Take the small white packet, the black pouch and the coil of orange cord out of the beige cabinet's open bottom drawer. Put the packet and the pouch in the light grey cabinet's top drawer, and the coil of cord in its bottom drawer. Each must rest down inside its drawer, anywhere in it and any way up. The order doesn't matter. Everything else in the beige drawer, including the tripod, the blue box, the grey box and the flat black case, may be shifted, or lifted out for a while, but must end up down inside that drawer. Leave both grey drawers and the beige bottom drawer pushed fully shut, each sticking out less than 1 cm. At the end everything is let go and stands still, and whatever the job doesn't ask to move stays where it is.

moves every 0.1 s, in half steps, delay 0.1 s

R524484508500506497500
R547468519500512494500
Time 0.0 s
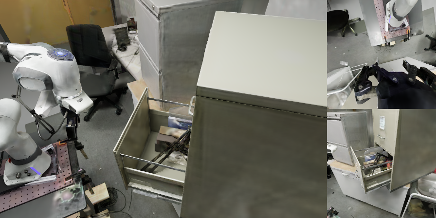C545 R410666380484599495484502599087e303587380

R570452528500518494500
R584444535502522493500
R590442539500522494500
R592442538500522494500
R592442538502524496500
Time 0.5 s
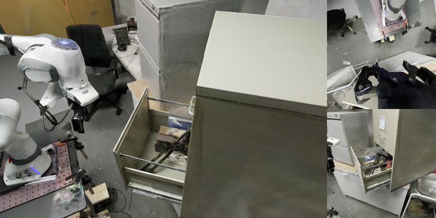C545 R422658384490599497494502600087e310585382

R589442538502524496500
R588440536502524496500
R586440537502524496500
R583438537500524497500
R582438539501524499500
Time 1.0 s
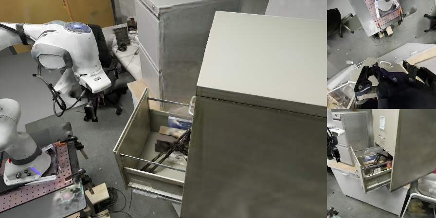C545 R438648390496600499508502600087e321583385

R583440537501522499500
R586442535501522499500
R590446526501520499500
R592450524501520499500
R596458515501516501500
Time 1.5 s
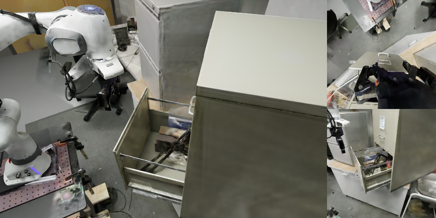C545 R453639394500600499520501598087e335583388

R599462510501514501500
R602470498503510503500
R605478490503508503500
R604488480501506504500
R603498476501504504500
